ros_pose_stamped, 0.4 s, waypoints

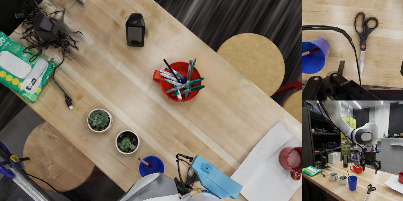R 450 -243 172, 5 1 -100, 5 -100 -1, 88. Camera 498 -44 1159, 9 7 -99, 63 -78 0
pose: {position: {x: 0.4498, y: -0.2428, z: 0.1721}, orientation: {x: -0.999, y: -0.025, z: -0.023, w: 0.005}}
gripper: {position: 0.0880}

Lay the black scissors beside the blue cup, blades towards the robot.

pose: {position: {x: 0.4476, y: -0.2463, z: 0.1736}, orientation: {x: -1.000, y: -0.014, z: 0.000, w: 0.000}}
